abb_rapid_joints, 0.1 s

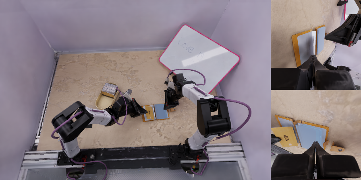R joints 7 97 55 -39 -22 6, 264 -208 30, 8 38 -92, 6 -92 -38, 0. L joints -50 108 41 37 12 -71, 241 -83 43, 38 -78 -49, 5 -52 86, 0. Camera -86 -27 938, 47 0 -88, -4 -100 -2
T_ROB_R: MoveAbsJ [6.7,96.9,55.0,-39.4,-22.0,5.6], vmax, fine, tool0;
T_ROB_R: g_MoveTo 0.0;
T_ROB_L: MoveAbsJ [-49.5,108.3,41.5,36.9,12.2,-71.2], vmax, fine, tool0;
T_ROB_L: g_MoveTo 0.4;

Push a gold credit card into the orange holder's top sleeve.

T_ROB_R: MoveAbsJ [7.0,97.4,55.0,-39.6,-22.0,4.9], vmax, fine, tool0;
T_ROB_L: MoveAbsJ [-50.0,109.3,43.2,39.4,11.8,-72.2], vmax, fine, tool0;
T_ROB_L: g_MoveTo 0.0;
